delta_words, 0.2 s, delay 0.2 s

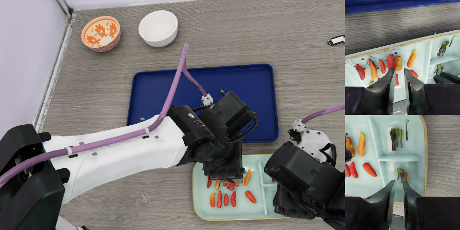R 83 674 143, -21 90 39, 96 27 -11, 13. L -4 672 199, 27 95 14, 96 -26 -9, 16. Camera 704, -18 87 46, 98 20 0

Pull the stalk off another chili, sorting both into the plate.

R up 38 away 12 tipnear 1 ccw 1 tipleft 2 close 1 L right 1 up 33 away 13 tipnear 1 ccw 3 tipleft 2 open 1
